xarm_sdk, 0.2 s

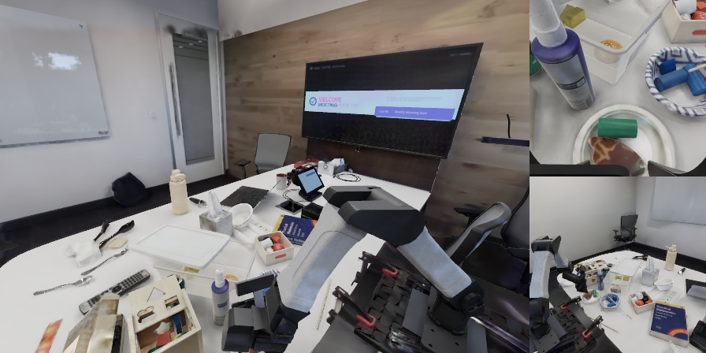R 352 248 73, 68 -38 -63, -48 -88 2, 64. Camera 87 534 648, 62 -71 -34, -75 -66 3
arm.set_servo_cartesian([352.5, 247.8, 73.5, 178.4, -51.2, -27.1])
arm.set_gripper_position(733)

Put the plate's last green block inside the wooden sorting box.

arm.set_servo_cartesian([354.2, 247.9, 74.6, 178.9, -51.0, -27.6])
arm.set_gripper_position(747)
